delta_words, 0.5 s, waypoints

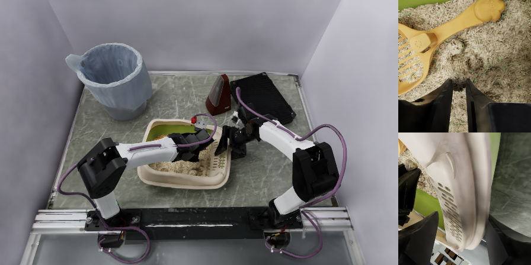R 117 856 414, -55 84 5, 83 55 -7, 60. L -17 880 429, 7 81 58, 97 9 -24, 19. Camera 946, 2 86 52, 100 -2 0

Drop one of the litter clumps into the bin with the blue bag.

R right 2 down 3 near 2 tipnear 1 tipright 1 close 39 L right 17 up 20 away 6 tipaway 3 tipright 5 close 19
